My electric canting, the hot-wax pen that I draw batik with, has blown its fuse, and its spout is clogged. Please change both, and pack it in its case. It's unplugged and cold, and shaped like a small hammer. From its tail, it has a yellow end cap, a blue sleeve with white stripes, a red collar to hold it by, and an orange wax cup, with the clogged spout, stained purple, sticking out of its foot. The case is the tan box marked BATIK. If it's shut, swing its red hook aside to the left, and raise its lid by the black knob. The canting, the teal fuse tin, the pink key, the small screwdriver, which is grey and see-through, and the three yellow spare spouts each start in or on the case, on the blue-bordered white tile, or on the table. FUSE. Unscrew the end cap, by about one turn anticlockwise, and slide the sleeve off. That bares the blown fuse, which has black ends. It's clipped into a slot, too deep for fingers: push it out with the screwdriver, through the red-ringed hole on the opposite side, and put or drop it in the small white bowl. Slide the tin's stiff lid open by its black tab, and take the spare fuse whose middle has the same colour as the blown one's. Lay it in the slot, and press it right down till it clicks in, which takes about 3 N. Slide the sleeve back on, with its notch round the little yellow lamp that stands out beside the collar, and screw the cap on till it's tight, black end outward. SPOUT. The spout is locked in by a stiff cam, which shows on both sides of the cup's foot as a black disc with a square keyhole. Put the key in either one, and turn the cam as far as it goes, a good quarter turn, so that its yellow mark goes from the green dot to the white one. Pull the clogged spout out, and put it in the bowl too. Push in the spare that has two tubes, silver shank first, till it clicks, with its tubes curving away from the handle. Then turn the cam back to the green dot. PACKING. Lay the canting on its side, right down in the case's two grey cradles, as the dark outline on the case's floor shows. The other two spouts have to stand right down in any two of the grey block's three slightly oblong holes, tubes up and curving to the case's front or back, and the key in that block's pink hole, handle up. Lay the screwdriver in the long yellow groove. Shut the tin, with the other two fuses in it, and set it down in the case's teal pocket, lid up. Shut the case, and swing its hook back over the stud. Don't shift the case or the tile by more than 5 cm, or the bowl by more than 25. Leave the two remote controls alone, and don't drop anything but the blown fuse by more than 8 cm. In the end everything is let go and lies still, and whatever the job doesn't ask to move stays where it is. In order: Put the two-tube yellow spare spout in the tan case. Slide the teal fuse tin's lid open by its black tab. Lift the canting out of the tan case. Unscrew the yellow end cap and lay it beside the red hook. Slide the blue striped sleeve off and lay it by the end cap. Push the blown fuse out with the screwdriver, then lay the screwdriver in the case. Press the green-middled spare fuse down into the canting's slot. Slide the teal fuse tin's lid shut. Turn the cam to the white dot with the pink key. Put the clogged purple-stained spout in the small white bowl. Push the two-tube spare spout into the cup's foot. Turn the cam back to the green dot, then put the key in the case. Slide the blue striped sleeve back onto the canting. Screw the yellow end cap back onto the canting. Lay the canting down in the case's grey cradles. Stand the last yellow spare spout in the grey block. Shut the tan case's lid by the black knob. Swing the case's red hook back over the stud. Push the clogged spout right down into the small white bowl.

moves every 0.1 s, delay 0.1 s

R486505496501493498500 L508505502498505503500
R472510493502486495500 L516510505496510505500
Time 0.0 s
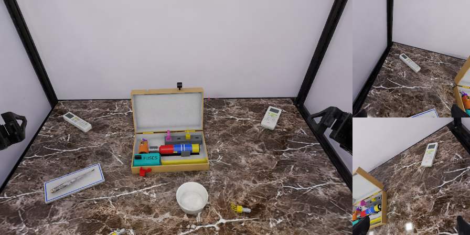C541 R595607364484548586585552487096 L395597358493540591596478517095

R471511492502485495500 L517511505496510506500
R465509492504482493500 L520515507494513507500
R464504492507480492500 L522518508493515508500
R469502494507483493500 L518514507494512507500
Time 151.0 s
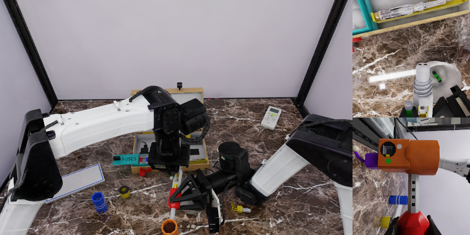C541 R496642330409510460490401499030 L497637351506600508599495488007

L510492494500500494500
L501497499
L492501504
L490503504500499504500
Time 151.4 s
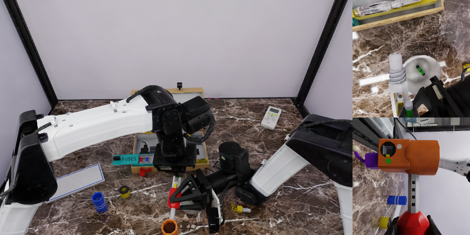C541 R496642330409509460491400498030 L502635348514599508598487486007

L491503503500499504500
L492502503500499503500
L492502503500499503500
L493502502
L494501502
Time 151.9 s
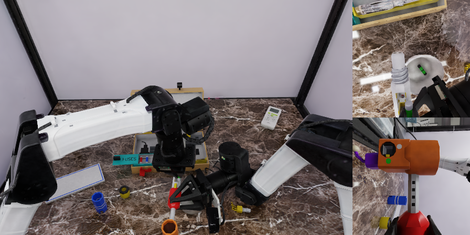C541 R496642330409509460491400498030 L501635348513599507598488487007

L496501501
L498500501
hold
hold
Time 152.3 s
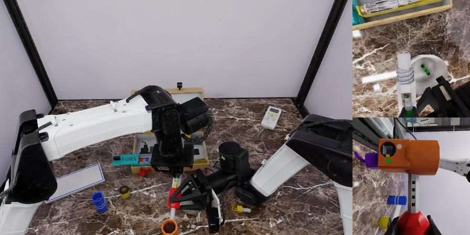C541 R496642330409509460491400498030 L500635349511599507599490487007

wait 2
L500500502
L499500503502499500500
L500502502
L500503502
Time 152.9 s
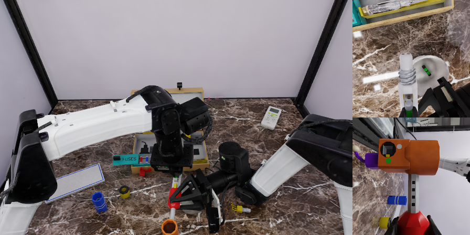C541 R496642330409509460491400498030 L499636349510599508599491487007

L502501502
L504499502
L505498502501500497500
L505497502501500497500
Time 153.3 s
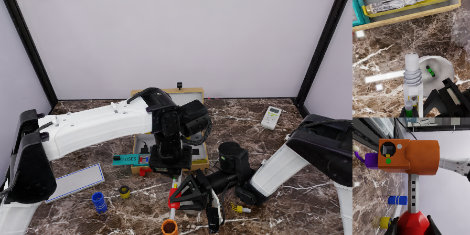C541 R496642330409509460490400499030 L498637349509599508599492488007

L505498502
L504498501
L502499500
hold
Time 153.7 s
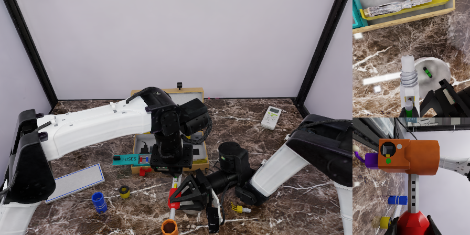C541 R496642330409510460490400499030 L499636350511599509599490487007

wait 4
L500502499
L500502499
L500502499500500500514
L501501500500500500510
